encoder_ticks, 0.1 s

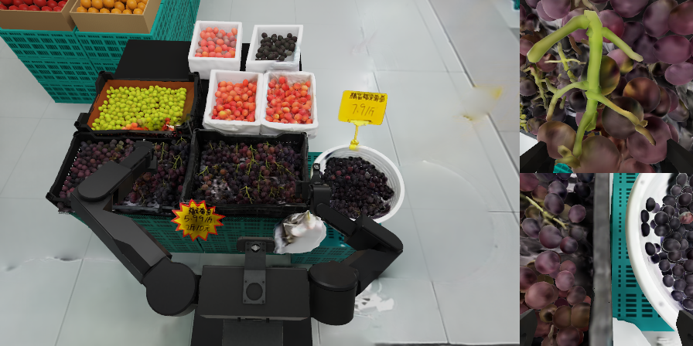R joints -40 43 54 -119 -37 -58 81, 444 -226 136, 56 0 -83, 0 -100 -1, 99. L joints 92 -51 -119 67 92 28 -76, 495 492 126, -12 32 -94, 14 -93 -34, 70. Camera -103 1 1181, 51 -1 -86, 2 -100 2
1588,2538,2666,699,1628,1386,2974,99,3100,1473,697,2814,3099,2365,1180,70

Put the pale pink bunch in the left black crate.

1588,2538,2666,699,1628,1386,2974,99,3099,1474,698,2812,3102,2362,1178,70
